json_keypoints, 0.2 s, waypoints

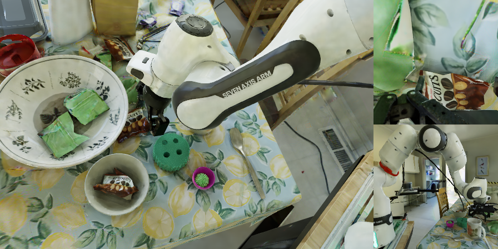R 640 183 30, 10 26 -96, -93 38 0, 83. Camera 379 432 720, 22 -43 -88, -69 -70 17
{"arm": {"points": [628.2, 151.8, 144.9, 688.2, 163.4, 29.5, 592.5, 202.1, 29.8]}}

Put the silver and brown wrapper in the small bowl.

{"arm": {"points": [642.8, 153.1, 127.1, 702.7, 164.3, 11.5, 606.7, 202.7, 11.8]}}
